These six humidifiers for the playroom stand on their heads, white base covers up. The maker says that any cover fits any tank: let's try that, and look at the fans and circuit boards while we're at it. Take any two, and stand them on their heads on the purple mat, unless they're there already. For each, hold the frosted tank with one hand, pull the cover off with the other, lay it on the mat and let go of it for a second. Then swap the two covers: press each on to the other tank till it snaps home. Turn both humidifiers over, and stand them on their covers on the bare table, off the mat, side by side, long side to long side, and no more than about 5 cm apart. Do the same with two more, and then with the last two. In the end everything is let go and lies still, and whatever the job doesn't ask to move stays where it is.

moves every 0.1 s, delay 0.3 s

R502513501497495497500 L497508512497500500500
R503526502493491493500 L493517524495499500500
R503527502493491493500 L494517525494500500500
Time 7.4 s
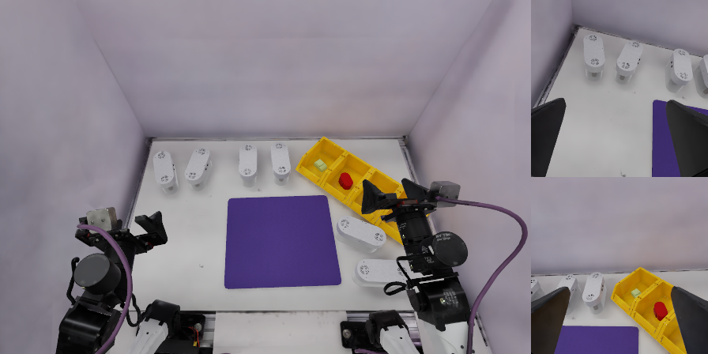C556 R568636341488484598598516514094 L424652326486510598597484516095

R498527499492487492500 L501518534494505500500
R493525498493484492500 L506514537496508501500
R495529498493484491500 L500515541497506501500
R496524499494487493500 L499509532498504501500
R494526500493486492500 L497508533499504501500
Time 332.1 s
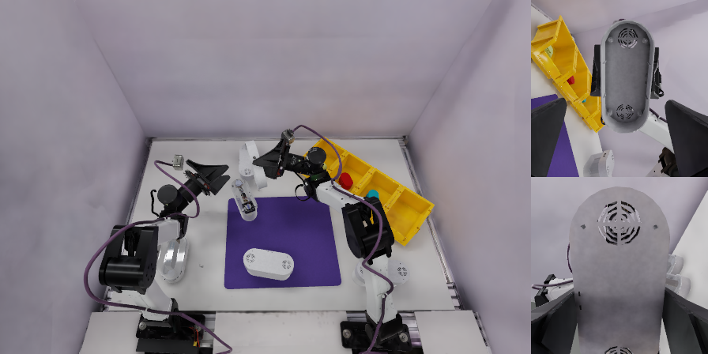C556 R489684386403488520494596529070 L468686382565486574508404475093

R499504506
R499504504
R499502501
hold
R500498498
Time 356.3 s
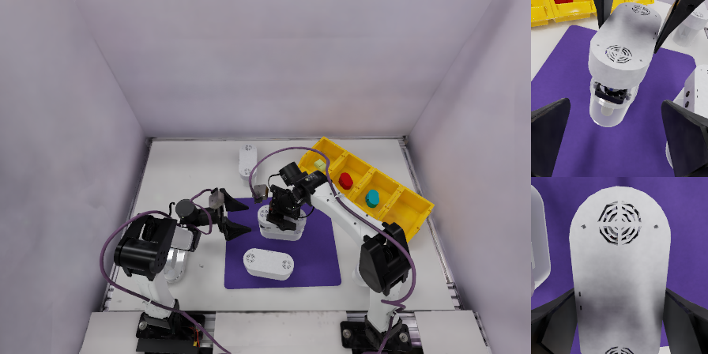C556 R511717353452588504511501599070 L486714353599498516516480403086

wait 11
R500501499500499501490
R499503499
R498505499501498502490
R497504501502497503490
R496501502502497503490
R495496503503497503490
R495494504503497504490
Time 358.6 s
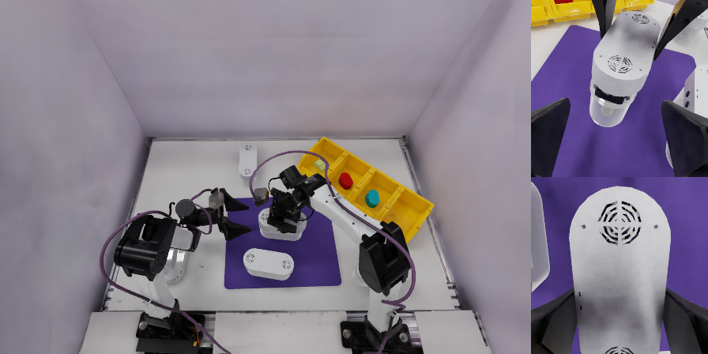C556 R512721352453588503511502599070 L486714353599498516516480403086

R498495501
R499496500
R500497500
R501498500
hold
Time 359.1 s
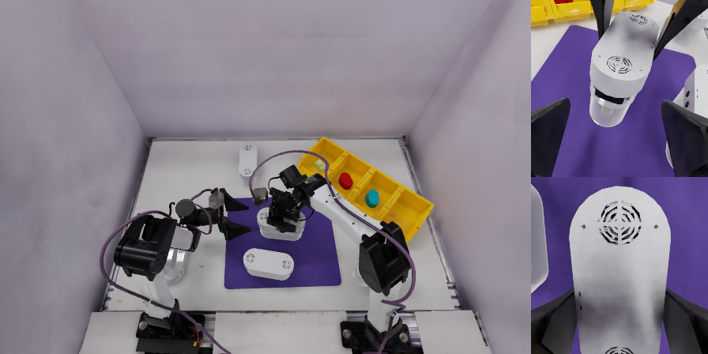C556 R511720353451587503509501600070 L486714353599498516516480403086

hold
R501502500
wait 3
R501503500
R501505500499501499490
R501506500
R500506501
R501508501
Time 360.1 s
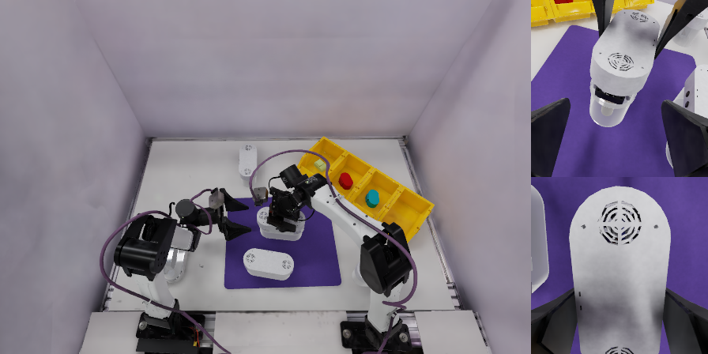C556 R511719353450587504508501600070 L486714353599498516516480403086

R501509501
R500510501
R500509501
R500509502
R500510501
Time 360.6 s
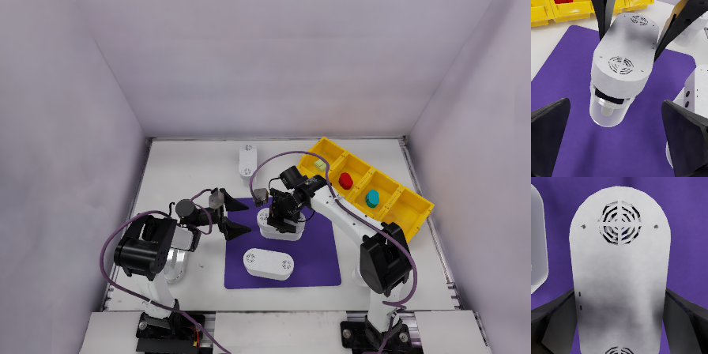C556 R511721352450587503508501600070 L486714353599498516516480403086

R500510501
R500510501
R500510502
R500510502
R500510501
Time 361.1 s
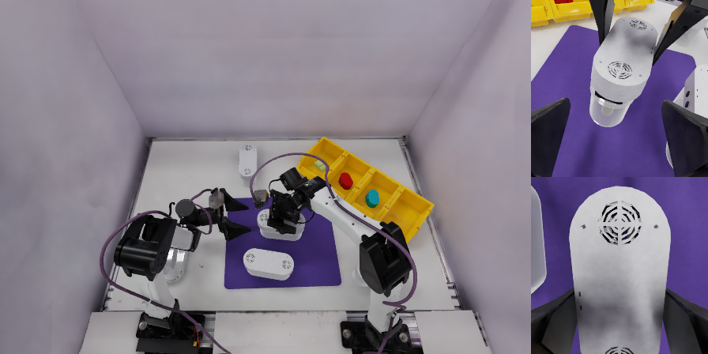C556 R511722352450587503508501600070 L486714353599498516516480403086

R501511501
R501511501
R501511501
R501511501
R501511501
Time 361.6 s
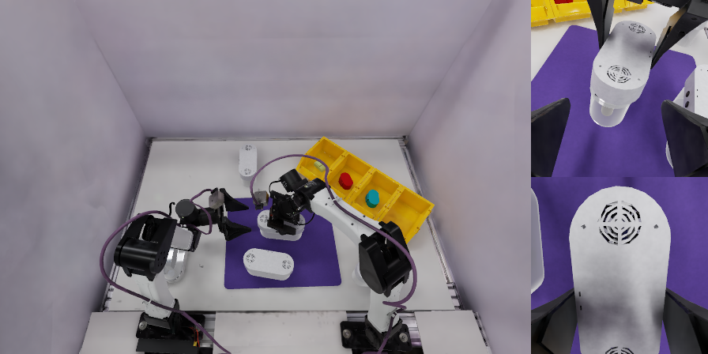C556 R511724352450586504508501600070 L486714353599498516516480403086

R501512501
R501512501
R501512501
R501512501
R502513501
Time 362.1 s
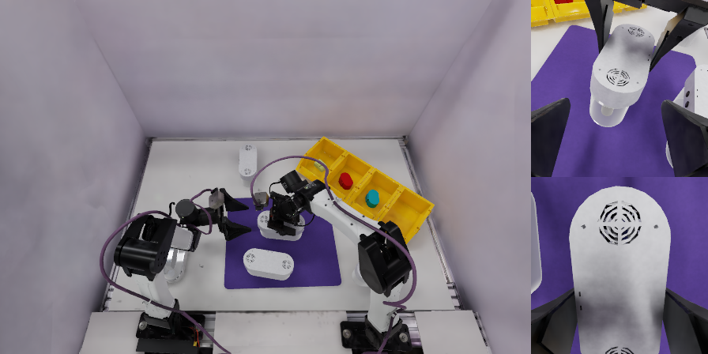C556 R511726352450586504508500600070 L486714353599498516516480403086

R502514500
R500500500500500500490
R500500500
hold
hold
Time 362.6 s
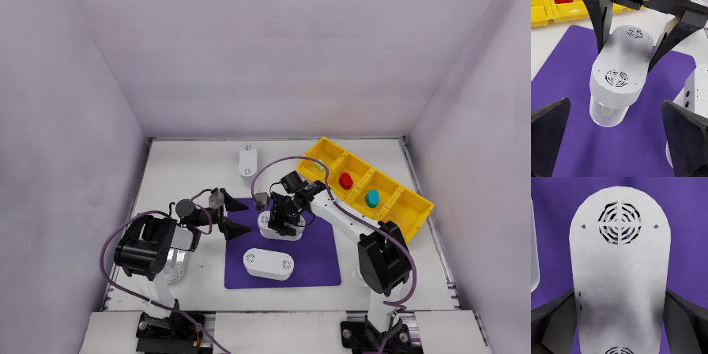C556 R511726353449586504509500600070 L486714353599498516516480403086

R500503500
R500505500
R501511497498500498490
R503516495496500497490
R504521492495500495490
R506527491494500494490
R507532489492499493490
R508538486491499492490
R509543483490499491490
R511548481488499489490
R512551479487499488490
R513553477486499487490
R513554476486498487490
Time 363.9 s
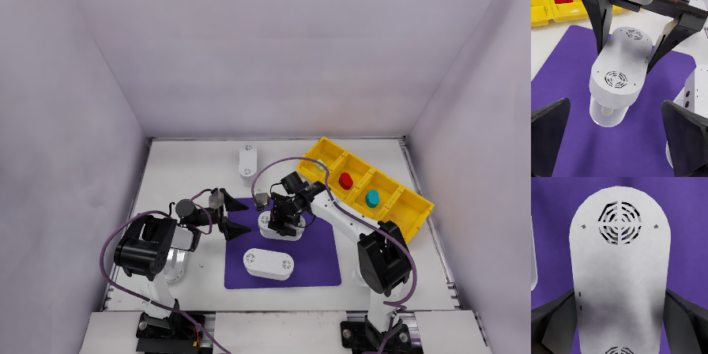C556 R511727353450586505509499600070 L486714353599498516516480403086

R514556474485498487490
R515559473485498486490
R516561472484498485490
R517564470483498485490
R517564470483498485490
R517563471483498485490
R517563470483498485490
R517563470483498485490
R517563470483498485490
R517563471483498485490
R517563471483498485490
R517563471483498485490
R517563470483498485490
R517563470483498485490
R517563470483498485490
R517563470483498485490
R517563470483498485490
R500500500500500500490
hold
R501501499
R501503499
R501503499499500499517
R501503499499500499517
R501503499499500499517
R501502499
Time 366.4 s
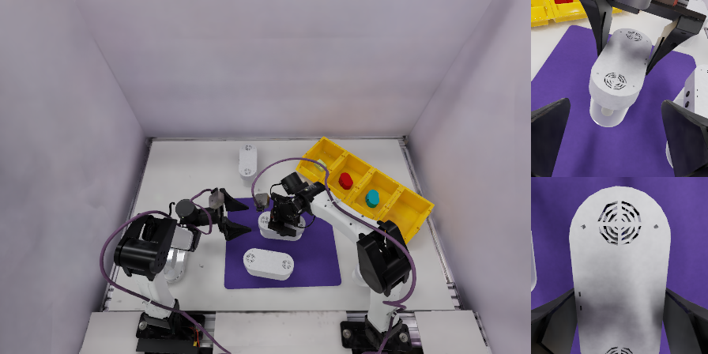C556 R511728353450586505509500600070 L486714353599498516516480403086

R501503499
R501502499
R501502499
R500502499
R501502499
R500494499
R500485499
R500467501500500501500
R498449503502500504500
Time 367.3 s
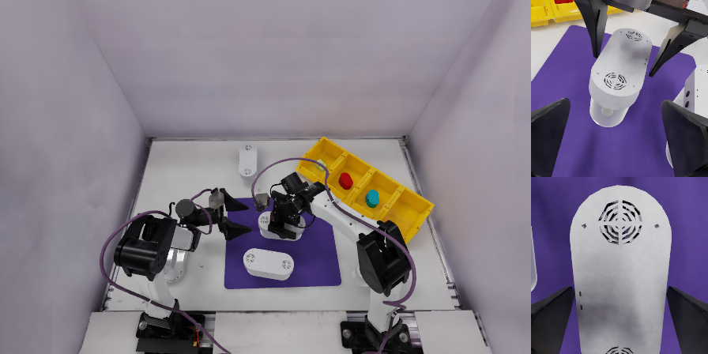C556 R512728352450587504509500600086 L486714353599498516516480403086

R508451502503500512500
R520459498503500519500
R532474495502500525500
R537486498503500528500
R532494500505499530500
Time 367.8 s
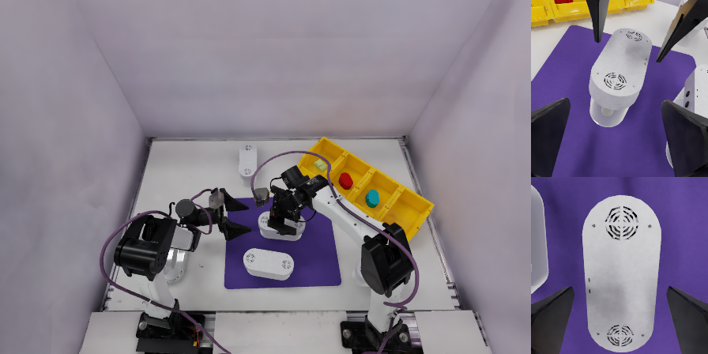C556 R513717352445583504509501600086 L486714353599498516516480403086

R526497501506497531500
R523495502508496532500
R524493503510496533500
R517499503510496532500
R511505501510496531500
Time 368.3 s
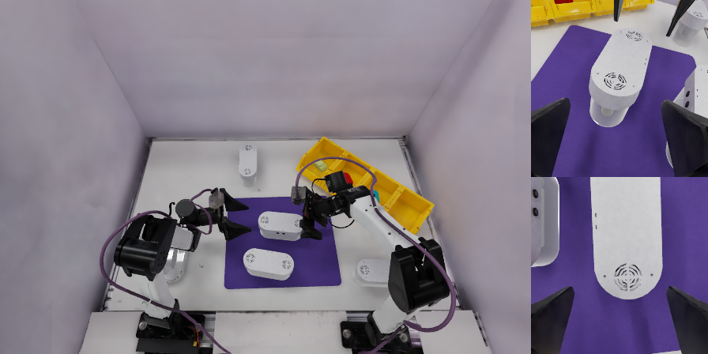C556 R529718349425566505514507599086 L486714353599498516516480403086

R499508502510495528500
R492511503508496525500
R490512505507497520500
R491509505506498517500
R494502507505499513500
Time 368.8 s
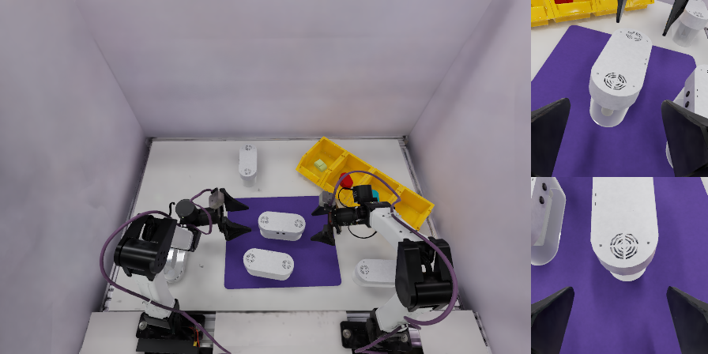C556 R536722349408539509512506599086 L486714353599498516516480403086

R495502507503499509500
R496503505501500506500
R497506502499500504500
R496510499498500504500
R496511498498499503500
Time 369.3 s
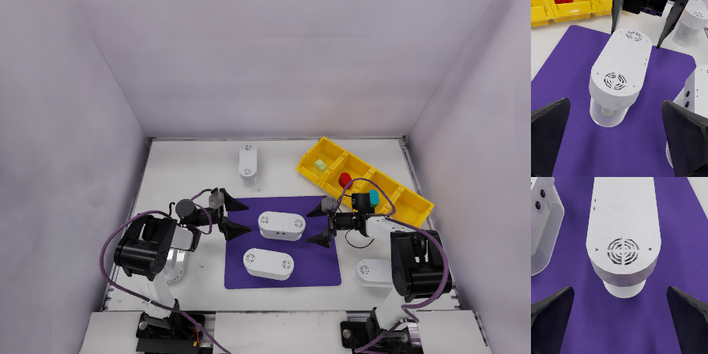C556 R533726351403524509509500600086 L486714353599498516516480403086

R496512498497499503500
R496508498498499502500
R496505497498499502500
R497504496498499502500
R497504496497499502500
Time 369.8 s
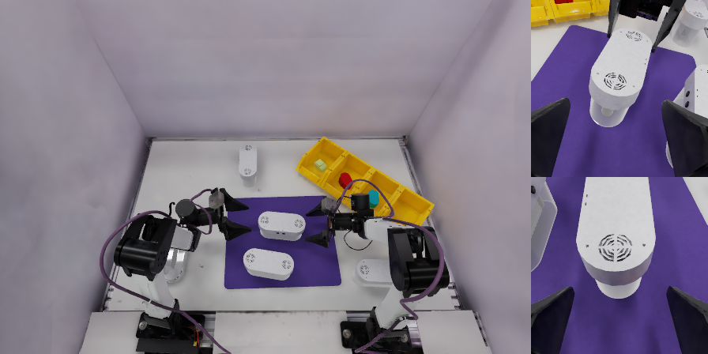C556 R533728351403523510510500599086 L486714353599498516516480403086

R498504496497499502500
R498504495496499502500
R498504495497499502500
R498502496
R499500498
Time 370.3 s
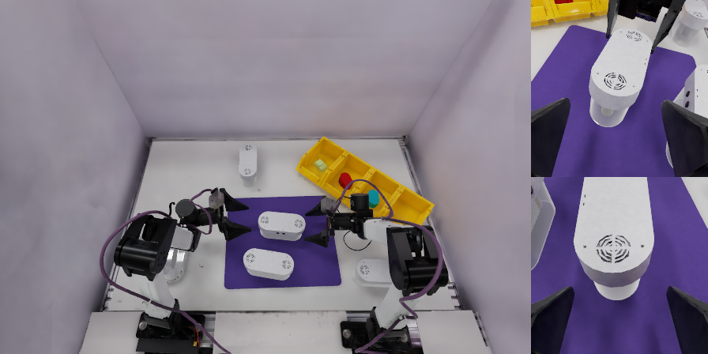C556 R532729352403522510510500599086 L486714353599498516516480403086

hold
hold
hold
hold
R497500505502501501500
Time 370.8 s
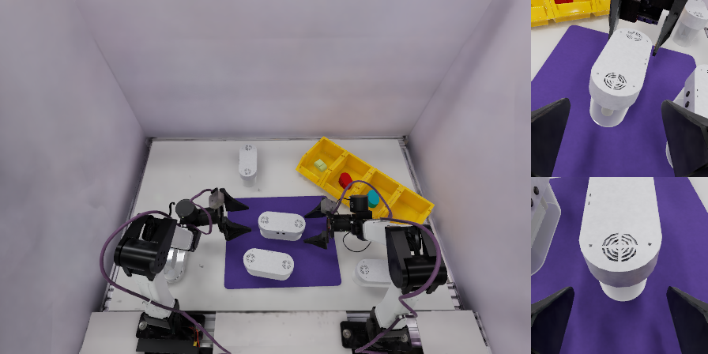C556 R532730350403521509509502600086 L486714353599498516516480403086

R494499509503501502500
R492502508503501502500
R491503506503501502500
R491504504502501502500
R491504505502502502500
R491504506503502502500
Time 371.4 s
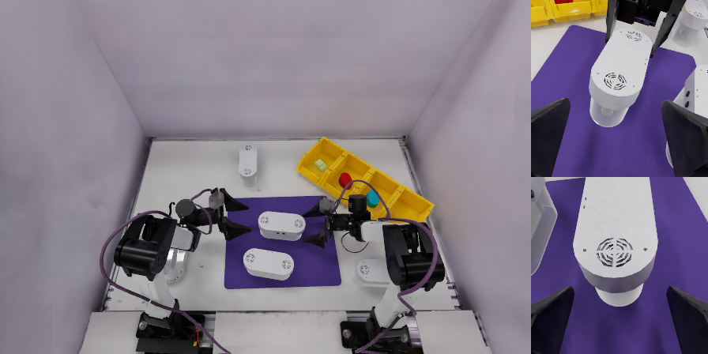C556 R530730351402519509509501600086 L486714353599498516516480403086

R491504506503502502500
R491504507503503501500
R491503508503503501500
R490504509503504501500
R491505510503504501500
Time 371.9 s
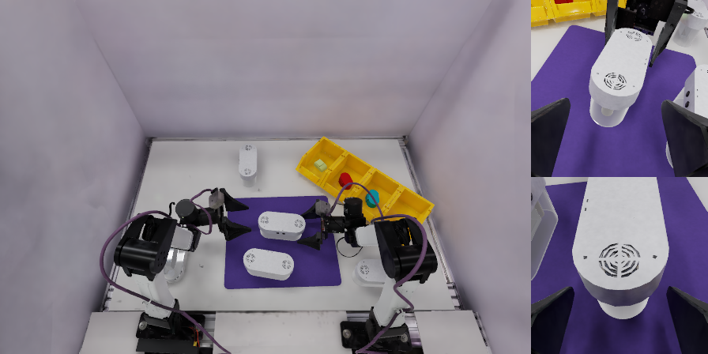C556 R526733351402515508508502600086 L486714353599498516516480403086

R490507510503505501500
R490506510503505502500
R492506509503505501500
R494506508502505500500
R496505508502505500500
